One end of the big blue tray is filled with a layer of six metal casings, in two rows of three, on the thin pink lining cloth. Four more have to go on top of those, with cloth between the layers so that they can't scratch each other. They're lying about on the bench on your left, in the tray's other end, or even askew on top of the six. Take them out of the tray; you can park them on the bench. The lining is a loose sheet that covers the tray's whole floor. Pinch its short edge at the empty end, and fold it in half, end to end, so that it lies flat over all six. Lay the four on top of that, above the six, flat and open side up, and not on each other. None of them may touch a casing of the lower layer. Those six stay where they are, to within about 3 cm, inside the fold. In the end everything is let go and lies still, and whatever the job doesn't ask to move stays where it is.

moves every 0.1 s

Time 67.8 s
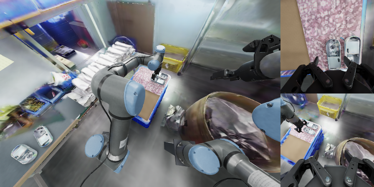C561 R600592320504588547600500491087 L531670393500600500557500582088

hold
hold
L494495502
L476486506
L449472512
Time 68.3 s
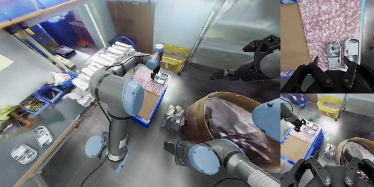C561 R600592320504588547600500491087 L526666394500600500557500582088

L421459514
L397447512
L378439503
L364434490
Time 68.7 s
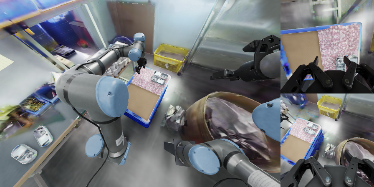C561 R600592320504588547600500491087 L487646397500600500557500582088

L357433474
L408458478
L410461467
L401459449
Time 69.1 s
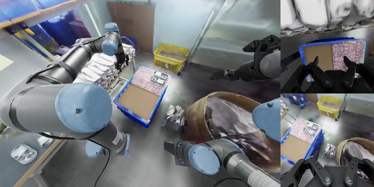C561 R600592320504588547600500491087 L448628386500600500557500582088

L414463455
L425468446
L423470430
L406463401
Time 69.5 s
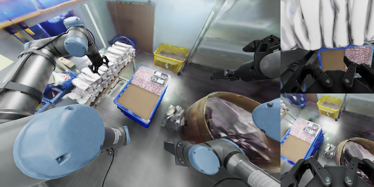C561 R600592320504588547600500491087 L415614361500600500557500582088

L429473400
L448481404
L465489410
L478495421
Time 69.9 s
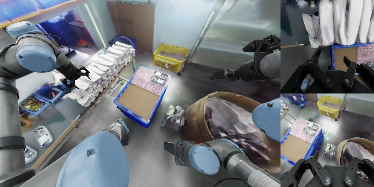C561 R600592320504588547600500491087 L397607326499600500557500582088

L489500434
L495503448
L499504463
L500504478
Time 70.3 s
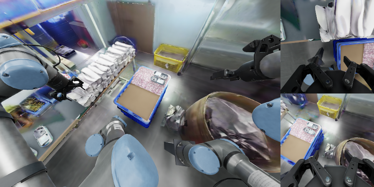C561 R600592320504588547600500491087 L395608308499600500557500582088

L501503491
L500502498
hold
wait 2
L493503501
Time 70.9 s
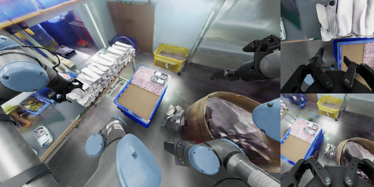C561 R600592320504588547600500491087 L395608306499600500557500582088

L475509502
L447518501
L421529494
L401538482
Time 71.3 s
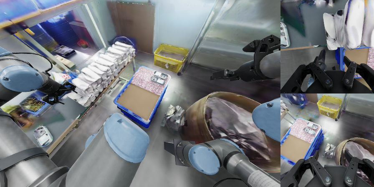C561 R600592320504588547600500491087 L374615305499600500557500582088

L391545465
L388551446500501499500
L395554428
L408555416
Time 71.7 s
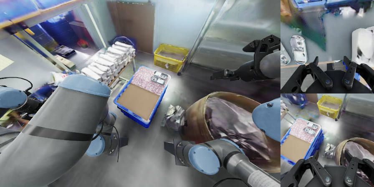C561 R600592320504588547600500491087 L335634284500600500558500582088

L426552412
L446546417
L464536431
L481523456
